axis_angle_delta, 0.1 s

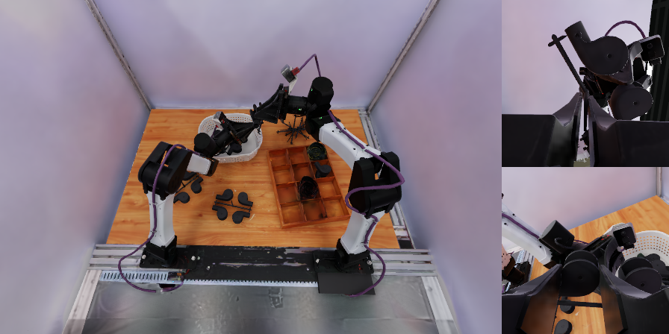R 417 -6 323, 12 99 4, 93 -10 -35, 40. L 428 18 245, 55 -77 32, -4 36 93, 4. Camera -110 -2 853, 51 3 -86, 2 -100 -2

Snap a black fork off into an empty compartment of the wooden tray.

right position: -0.3 -0.1 0.7; rotation: 0.50 -0.63 0.59 1.2; gripper: 0.0
left position: 0.3 -0.4 -2.9; rotation: 0.61 0.79 -0.09 5.3; gripper: 0.0
